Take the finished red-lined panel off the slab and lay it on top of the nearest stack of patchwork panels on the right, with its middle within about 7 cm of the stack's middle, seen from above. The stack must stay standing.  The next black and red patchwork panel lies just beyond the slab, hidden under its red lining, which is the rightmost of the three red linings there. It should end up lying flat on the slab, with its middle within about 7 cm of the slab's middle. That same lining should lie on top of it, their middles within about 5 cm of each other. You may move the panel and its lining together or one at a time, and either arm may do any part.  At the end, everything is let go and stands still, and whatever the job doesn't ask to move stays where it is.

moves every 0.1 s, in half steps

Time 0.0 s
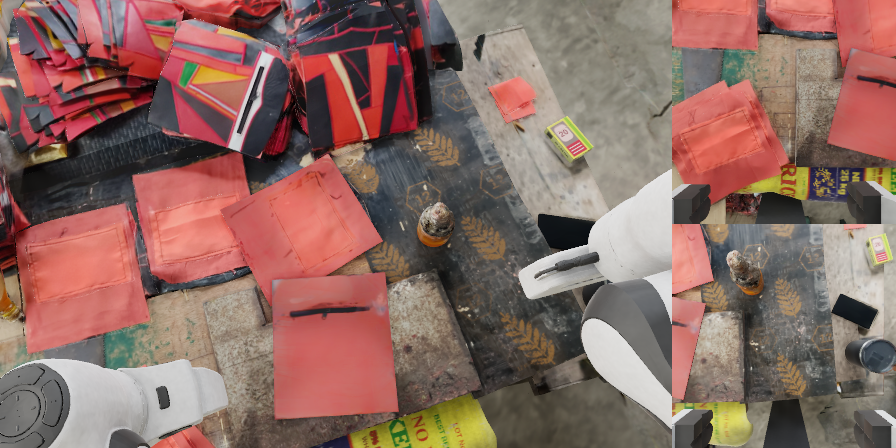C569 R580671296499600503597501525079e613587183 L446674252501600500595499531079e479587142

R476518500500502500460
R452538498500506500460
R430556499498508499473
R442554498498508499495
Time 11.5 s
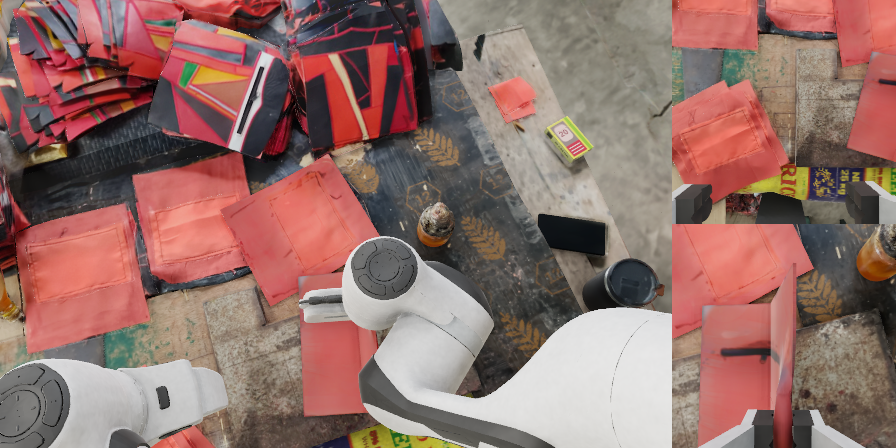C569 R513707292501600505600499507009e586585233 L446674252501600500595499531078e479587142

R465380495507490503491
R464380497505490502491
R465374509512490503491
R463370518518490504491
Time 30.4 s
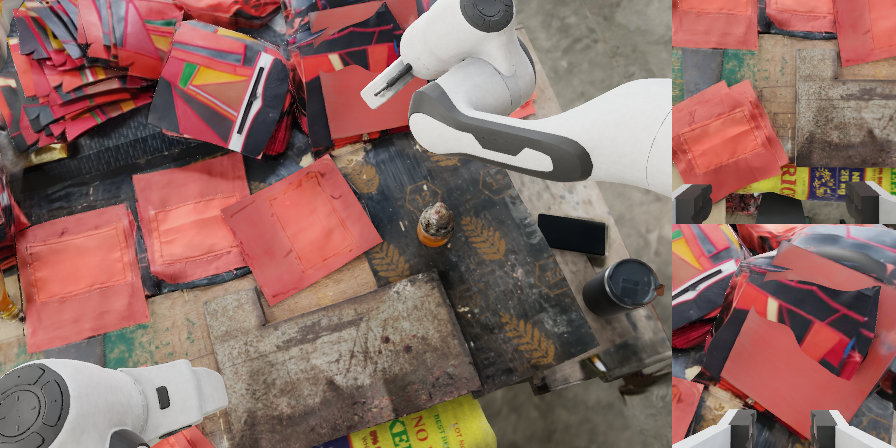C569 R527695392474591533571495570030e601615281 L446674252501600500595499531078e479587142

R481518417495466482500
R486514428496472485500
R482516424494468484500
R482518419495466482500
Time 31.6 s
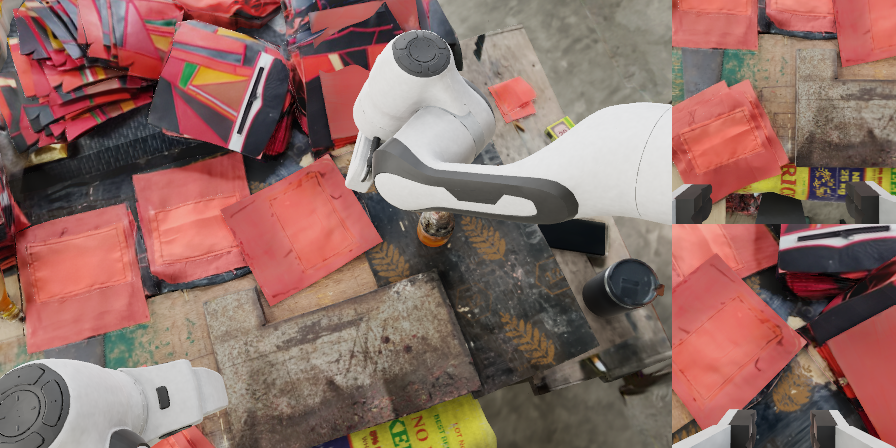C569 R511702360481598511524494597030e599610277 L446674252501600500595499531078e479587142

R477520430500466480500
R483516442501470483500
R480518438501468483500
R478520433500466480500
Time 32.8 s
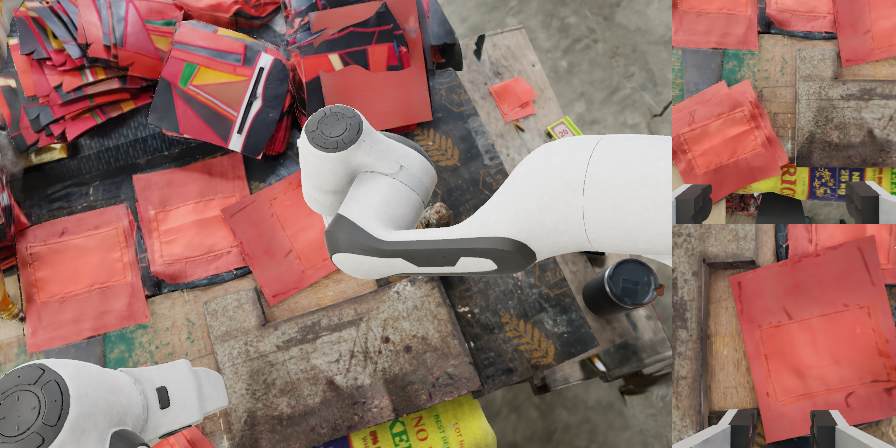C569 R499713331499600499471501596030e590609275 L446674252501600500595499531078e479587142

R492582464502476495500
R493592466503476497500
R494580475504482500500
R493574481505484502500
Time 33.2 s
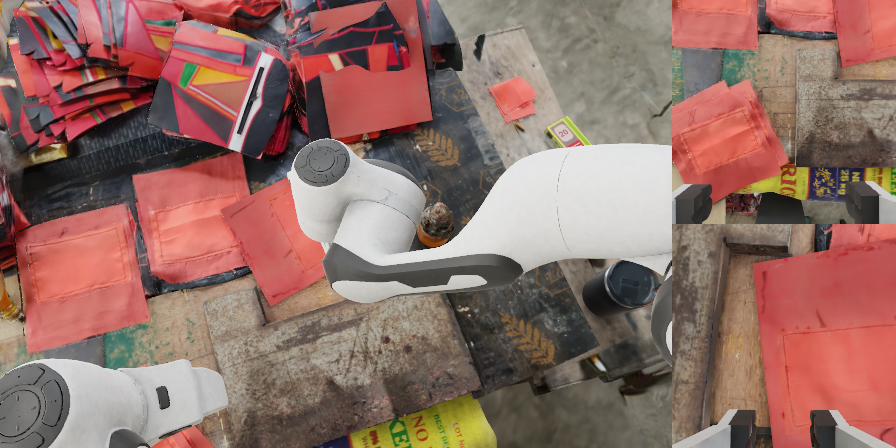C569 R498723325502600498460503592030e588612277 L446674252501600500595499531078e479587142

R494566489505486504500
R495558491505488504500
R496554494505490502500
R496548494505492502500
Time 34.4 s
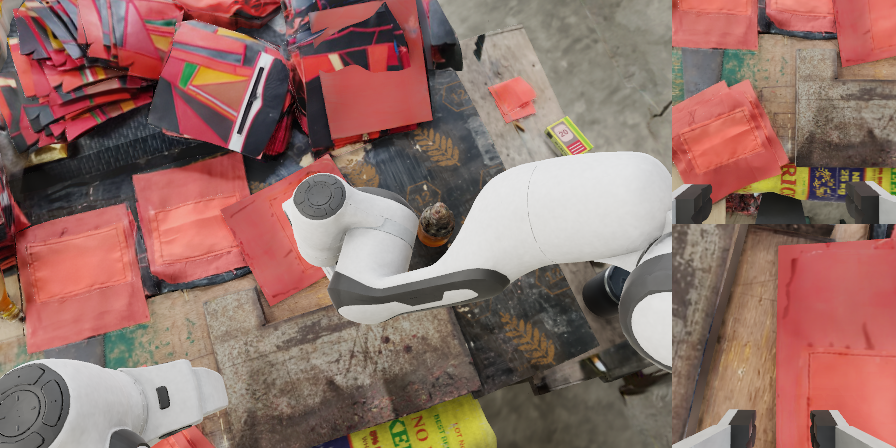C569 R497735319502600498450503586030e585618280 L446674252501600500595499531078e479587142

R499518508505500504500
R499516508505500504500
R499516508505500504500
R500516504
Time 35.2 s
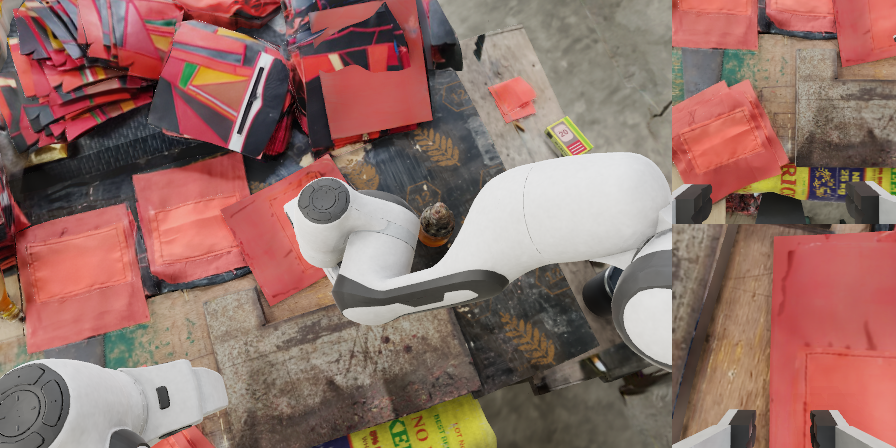C569 R497738320500600500449500586030e585619281 L446674252501600500595499531078e479587142

R500496500
R502496501
R502496501
R502496501
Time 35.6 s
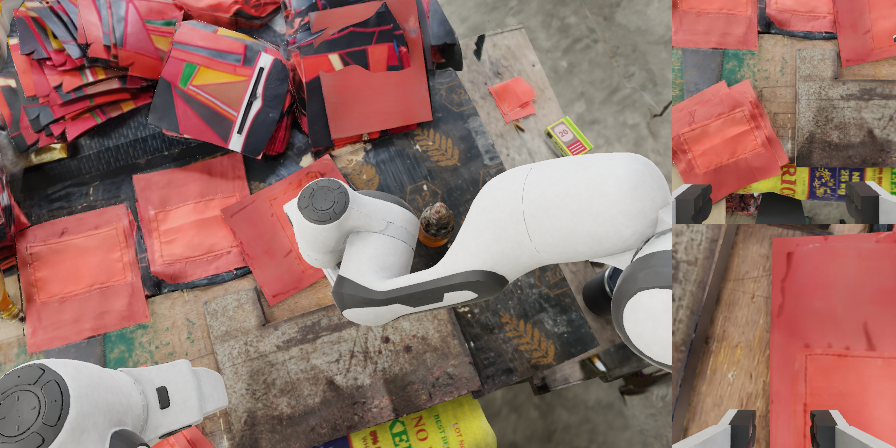C569 R497738320500600500450500586030e585619281 L446674252501600500595499531078e479587142

R502496501
R502496501
R502496501
R502496501
R502496501
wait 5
R501506498
R501512498501502498500
R503516499
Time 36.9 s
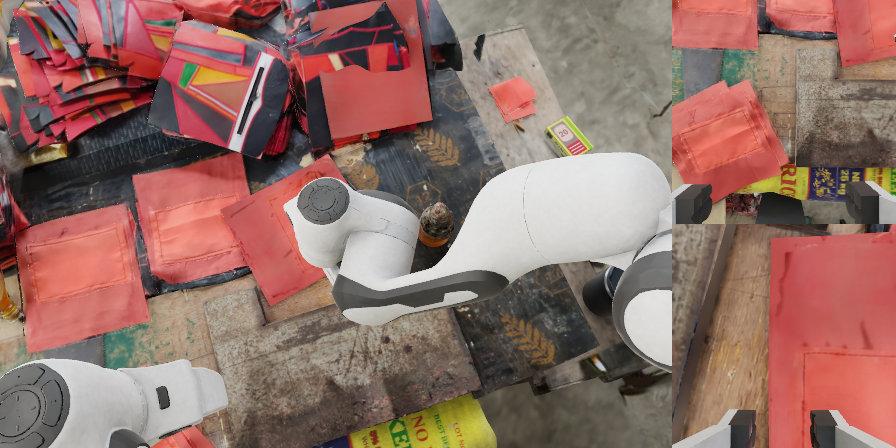C569 R497737320500600500450500587030e584619281 L446674252501600500595499531078e479587142

R501522498499504497500
R498524499
R496526498
R494526499
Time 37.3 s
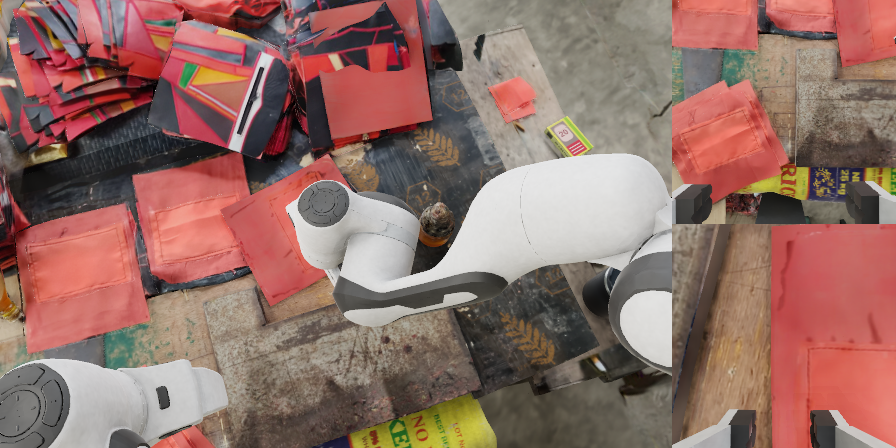C569 R498739320501600500451500587030e584619281 L446674252501600500595499531078e479587142

R494528499
R491530500
R490532502
R488532503
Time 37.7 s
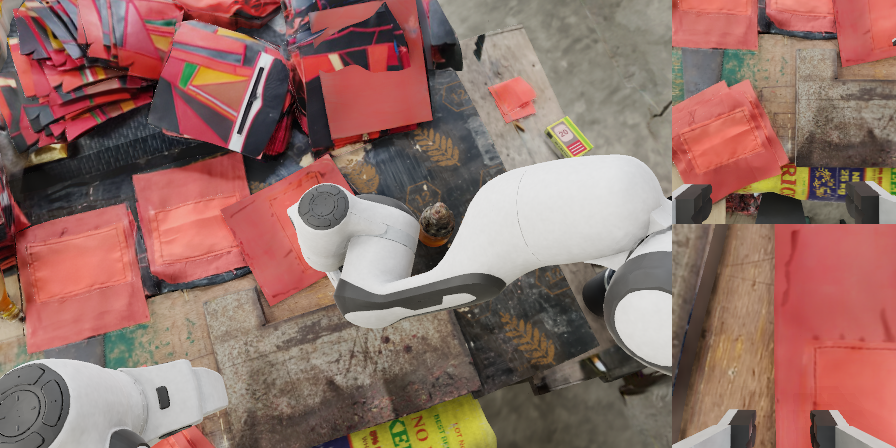C569 R498741320502600500451501587030e583620281 L446674252501600500595499531078e479587142

R488532503
R487532505
R486532507
R486532507
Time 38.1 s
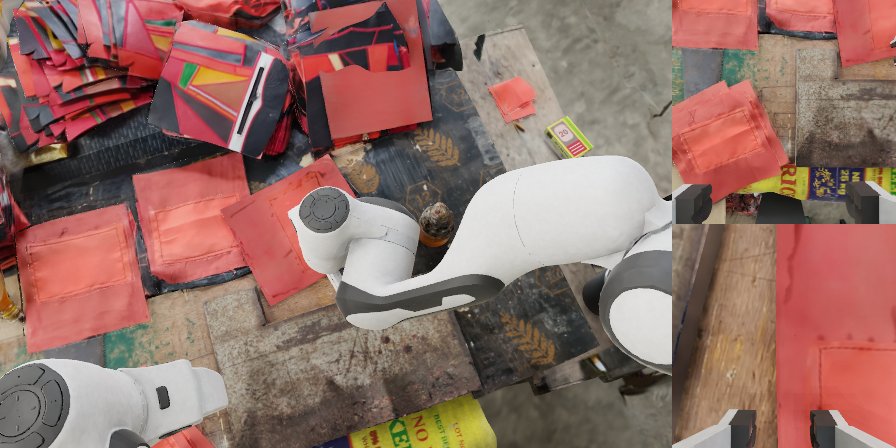C569 R499742319502600500451501587030e583620282 L446674252501600500595499531078e479587142

R486536507
R500500500500500500500
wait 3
R500506500
R500510500
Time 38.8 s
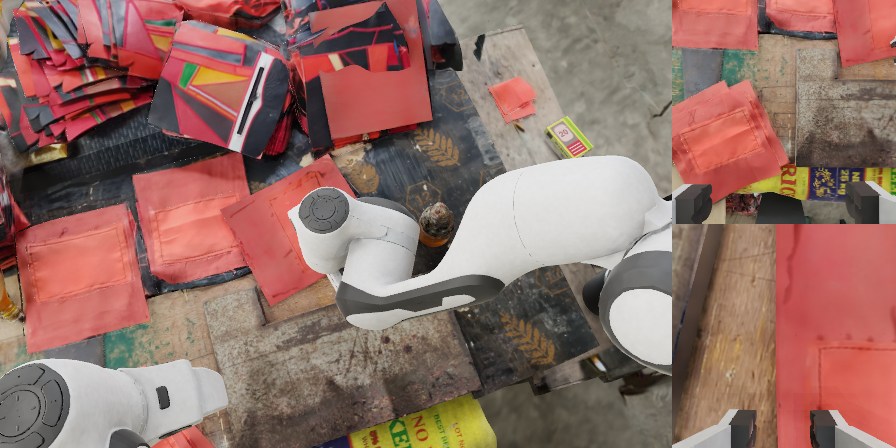C569 R499742320502600501451501587030e583620282 L446674252501600500595499531078e479587142

R500510500500500500470
R500510500500500500470
R498510499500500500486
R498508499500500500491
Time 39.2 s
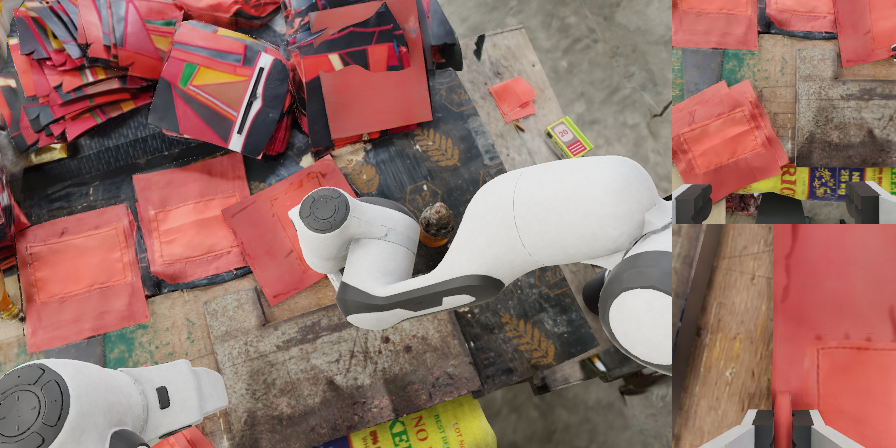C569 R499743320502600501451501587009e583620281 L446674252501600500595499531078e479587142

R498508499500500500491
R498508499500500500491
R498508499
R498508499
R498508499
R498508499
R498508499
R498508499
R498508499
R498508499
R502482495
R504458491
R508434486
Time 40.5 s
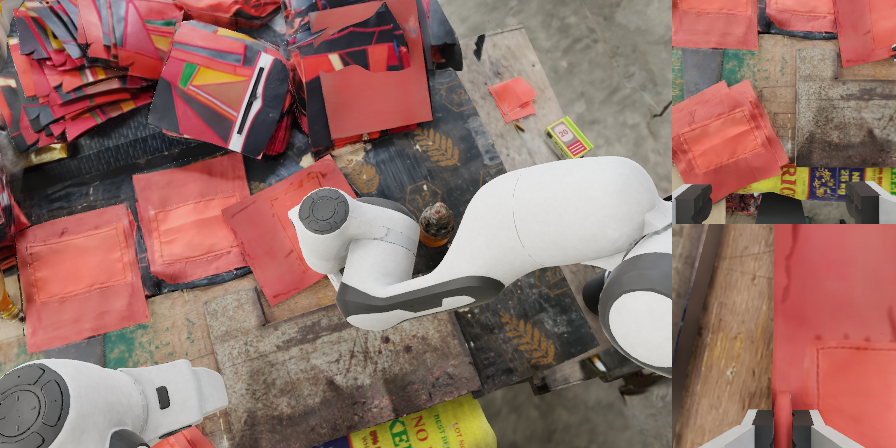C569 R499741320502600501451500587009e583619281 L446674252501600500595499531078e479587142

R512412483
R514424484
R517446488
R516470490
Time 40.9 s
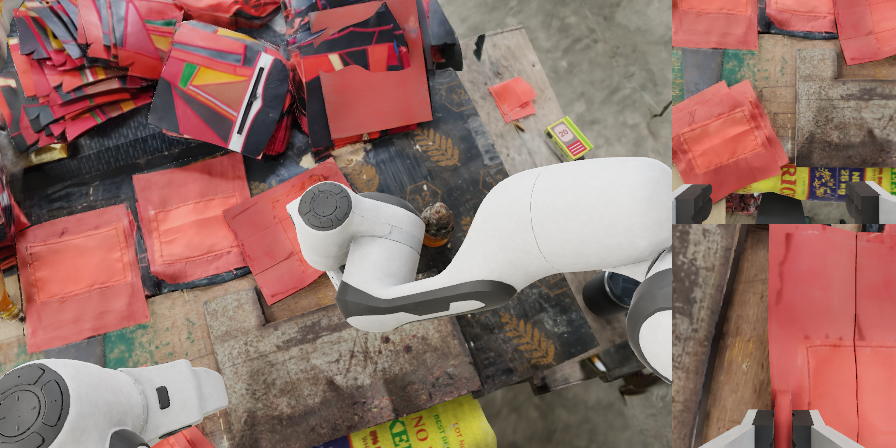C569 R499732319501600503452498588009e585613277 L446674252501600500595499531078e479587142

R515486491495498498491
R512492492494498499491
R510492493494498499491
R506490496
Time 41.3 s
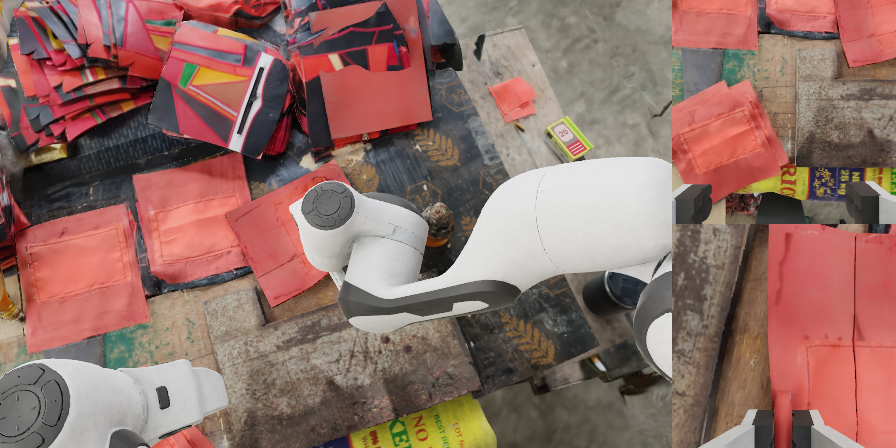C569 R500732318502600501452500588009e586612277 L446674252501600500595499531078e479587142

R503492497
R501494498
R501496498
hold
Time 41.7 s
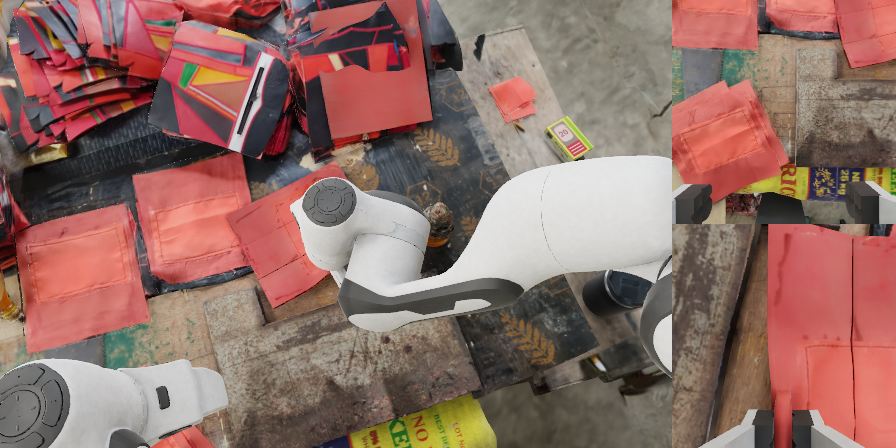C569 R500731318502600500451501587009e586612277 L446674252501600500595499531078e479587142

hold
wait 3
R513500477500502500491
R524498452500506500491
R536496431500508500491
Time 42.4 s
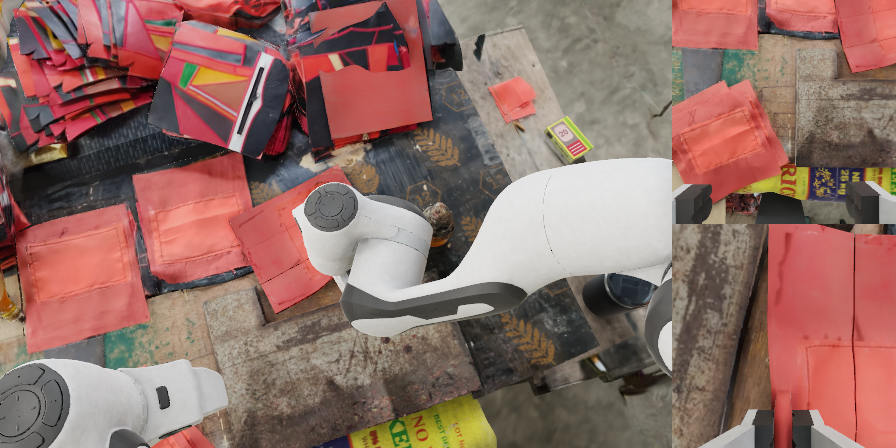C569 R502731314503600499451502587009e587610275 L446674252501600500595499531078e479587142

R541492420501510503491
R542490416503512503491
R544488417505514504491
R541490415505514504491
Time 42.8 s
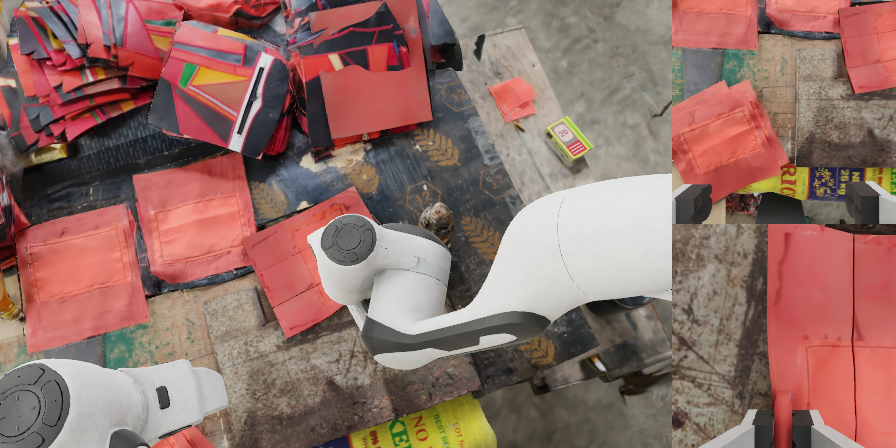C569 R508731302503600499455503589009e589604270 L446674252501600500595499531078e479587142

R535490413505514504491
R526492409505516504491
R517492404505516504491
R508492429505514504491
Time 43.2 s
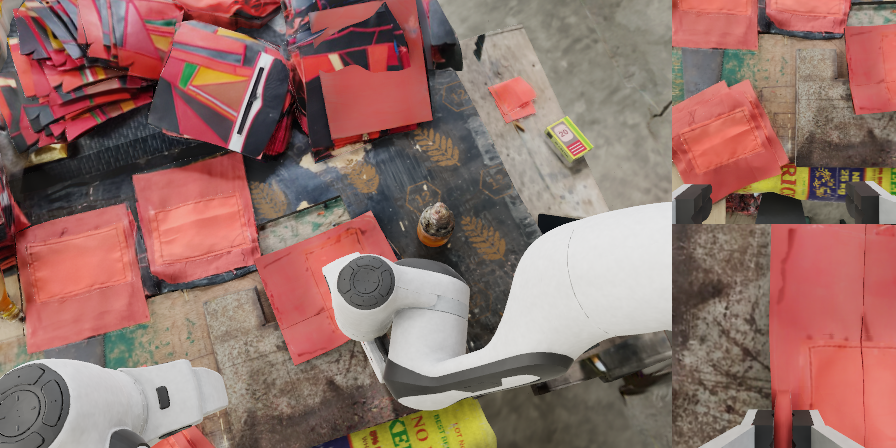C569 R513731288503600499460502592009e589598263 L446674252501600500595499531078e479587142

R500494428505514504491
R491496423504516506491
R487498437502514505491
R484498429502514505491
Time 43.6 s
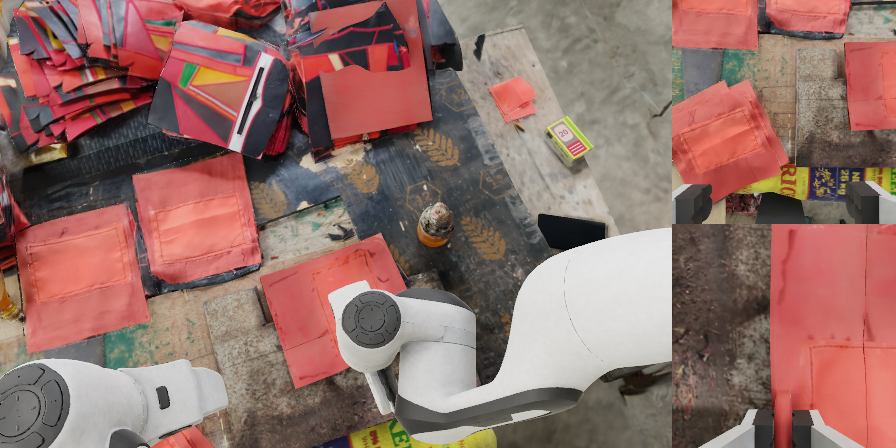C569 R513732278503600499465502594009e587596259 L446674252501600500595499531078e479587142

R483498422504514506491
R482498437504512506491
R488500435504512506491
R491502443504510506491
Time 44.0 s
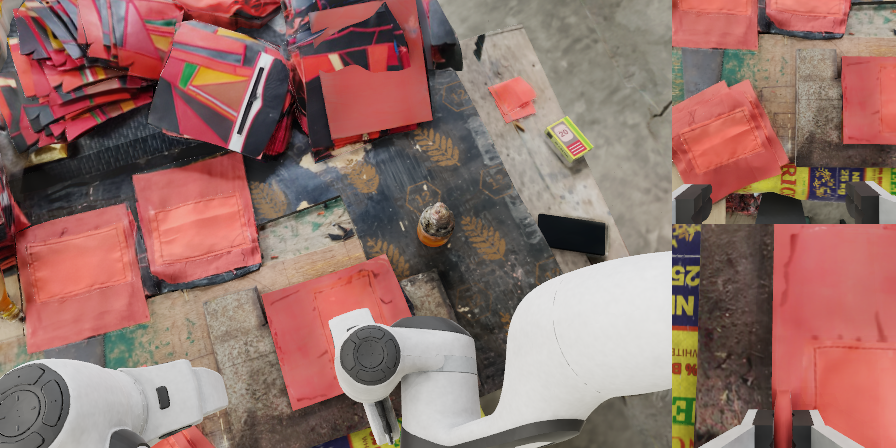C569 R513732267503600499470502595009e584594255 L446674252501600500595499531078e479587142

R491504448504510506491
R491504461504506506491
R494506469504504506491
R494506475504502506491
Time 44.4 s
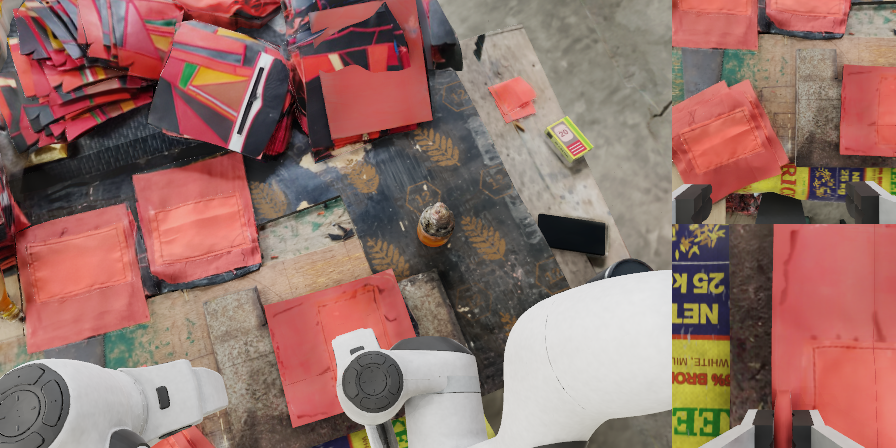C569 R514733261503600498472502596009e583593253 L446674252501600500595499531078e479587142

R494506480504502506491
R493506481504502506491
R493506481504502506491
R490504482504502506491
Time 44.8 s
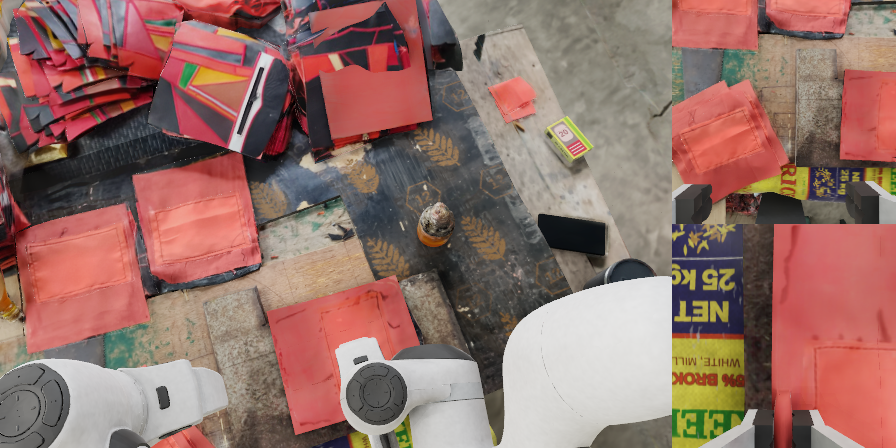C569 R515735258503600499472502596009e582593252 L446674252501600500595499531078e479587142

R490504482504502506491
R490504484503502508491
R490502489503502508491
R488500492503500508491
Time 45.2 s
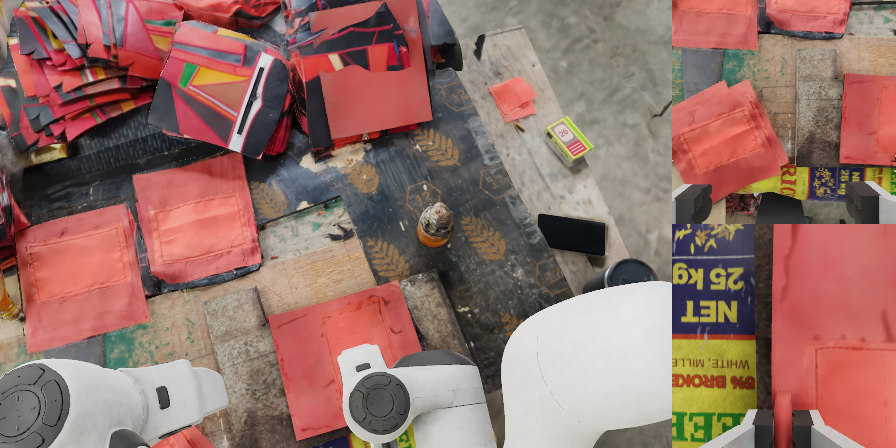C569 R515736256503600499473502596009e581593252 L446674252501600500595499531078e479587142

R488498497502500505491
R486498498502500505491
R485498500502502505491
R485498500502502505491
R487498501502500505491
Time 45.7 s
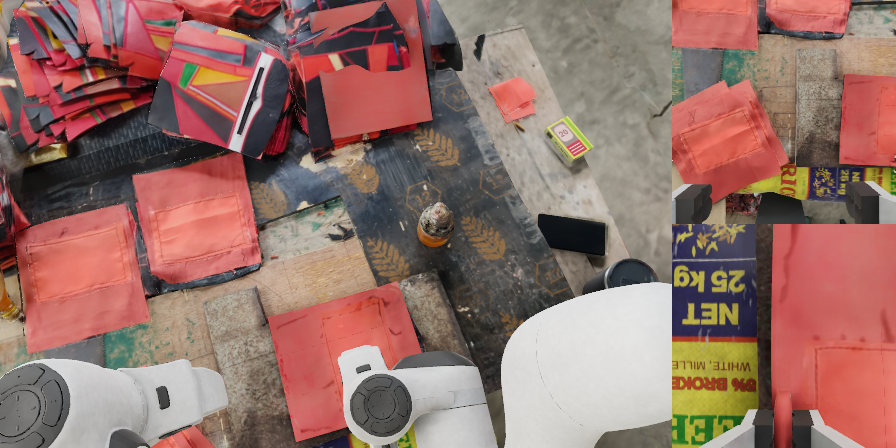C569 R515735255502600499473501596009e581593252 L446674252501600500595499531078e479587142

R489498500
R493500501
R495500502
R497500503
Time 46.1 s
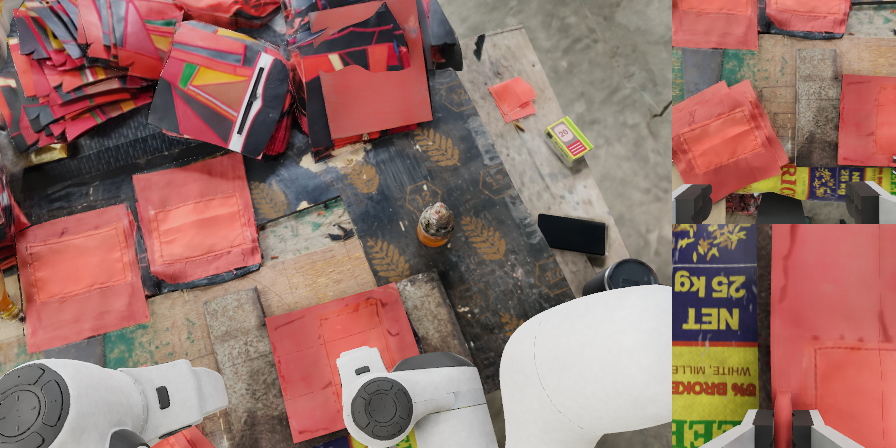C569 R514735255501600500473500596009e580593251 L446674252501600500595499531078e479587142

R497500503
R498500504
hold
hold
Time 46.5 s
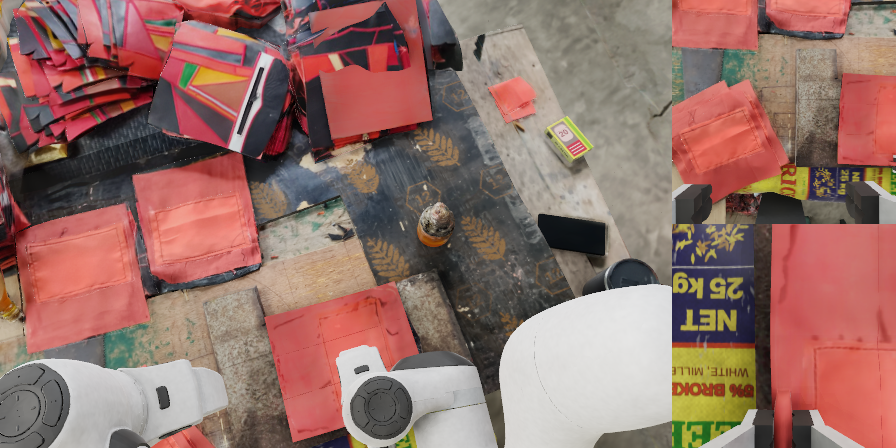C569 R514735255500600500473500596009e580593251 L446674252501600500595499531078e479587142

R500502500500500500525
R500502500500500500525
R500502500500500500523
hold
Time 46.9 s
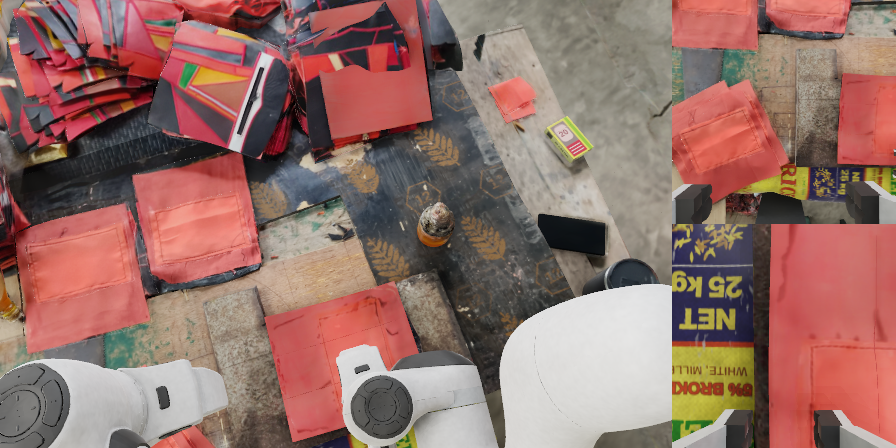C569 R514735256500600500473500596034e580593251 L446674252501600500595499531078e479587142

hold
hold
hold
R499466497
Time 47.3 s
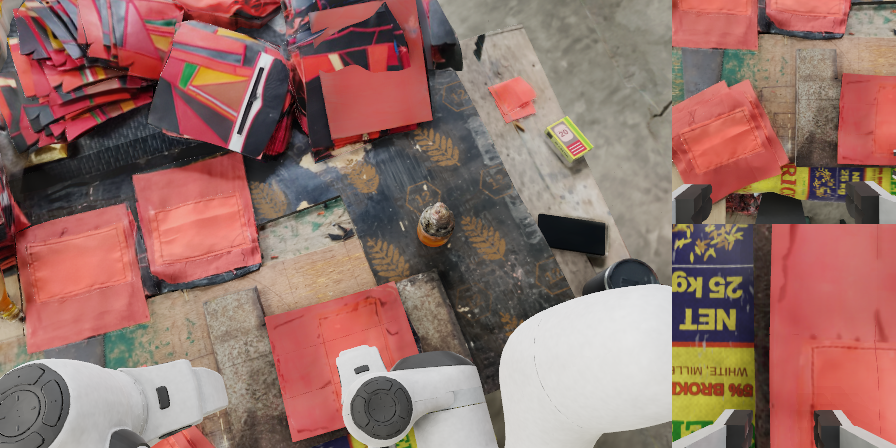C569 R514735255500600500473500596034e581592250 L446674252501600500595499531078e479587142

R501430498
R506392496
R524370495504498495500
R545362494509496491500e518446131
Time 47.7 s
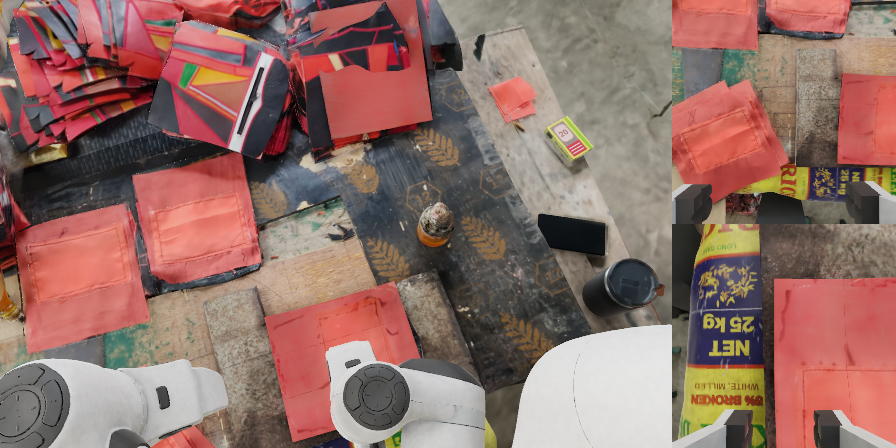C569 R508724254496600495475503597034e586588243 L446674252501600500595499531078e479587142

R555356485511494490500e528474109
R555338476512494492500e551500110
R540354474512494499500e555514169
R528336467514492504500e582534201
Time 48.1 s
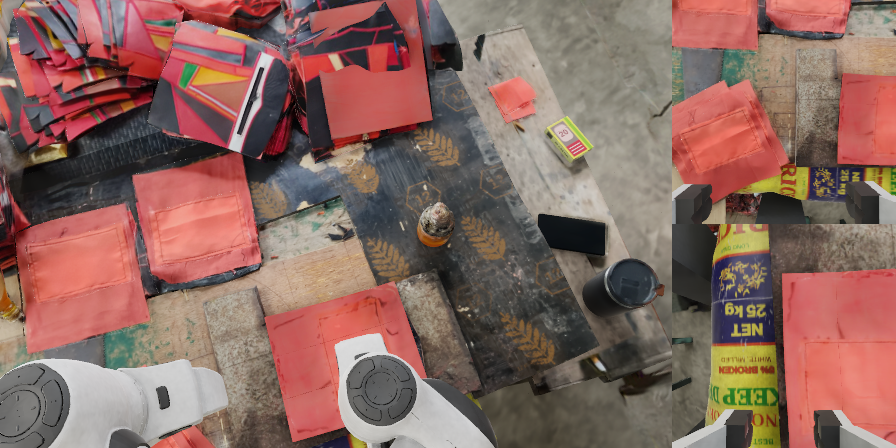C569 R513708254502600495476505597034e587583207 L446674252501600500595499531078e479587142

R521372472514492504500
R521422483510492502500
R523472493
R523502497
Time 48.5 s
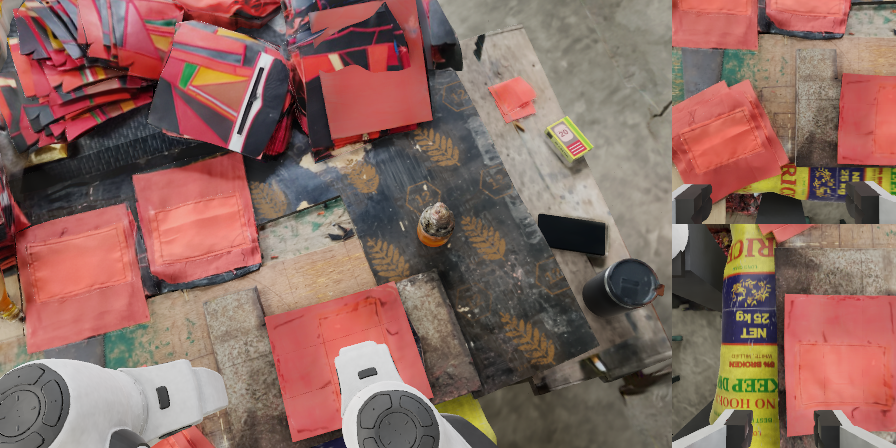C569 R513694251500600503474497596034e595587184 L446674252501600500595499531078e479587142

R523514497492498499500
R520514496492498499500
R515510496
R508506497
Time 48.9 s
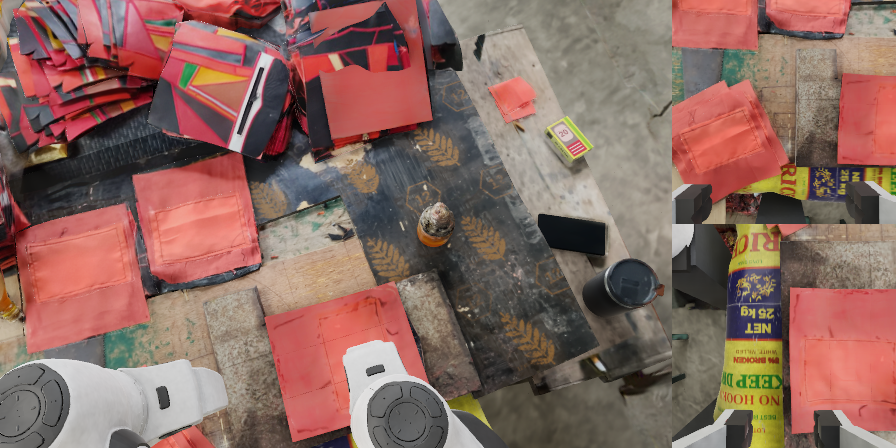C569 R516695251500600500473500596034e596587184 L446674252501600500595499531078e479587142

hold
hold
hold
hold
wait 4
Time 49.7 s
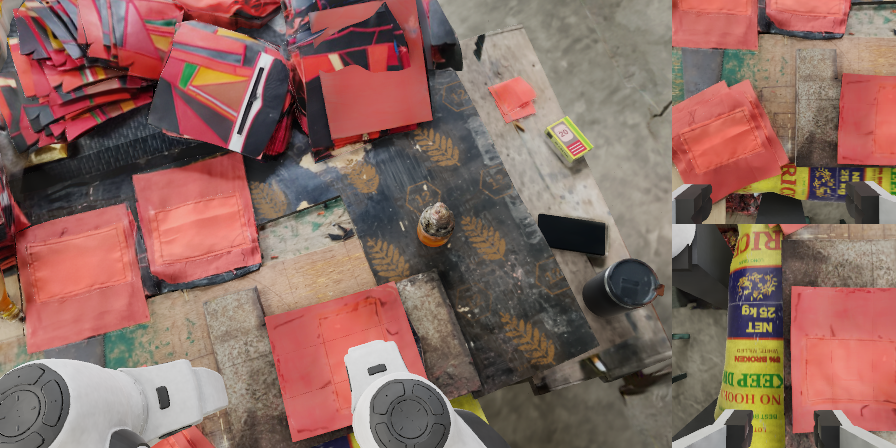C569 R516695251500600500473500596034e596587184 L446674252501600500595499531078e479587142

hold
hold
hold
hold
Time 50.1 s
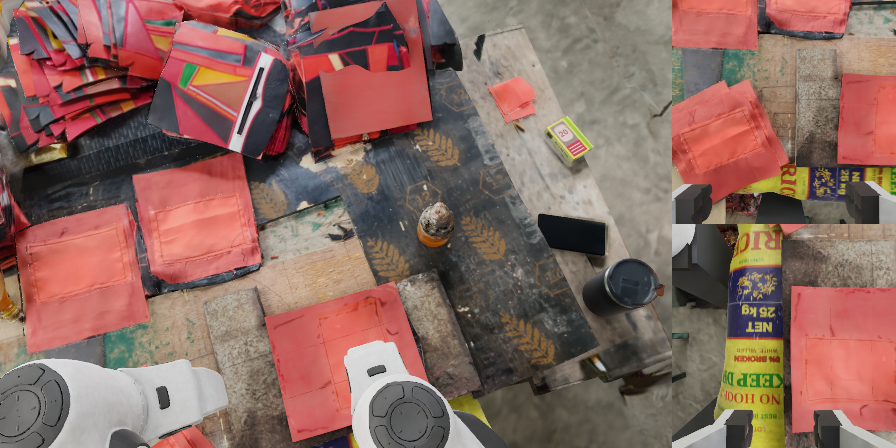C569 R516695251500600500473500596034e596587183 L446674252501600500595499531078e479587142

hold
hold
hold
hold
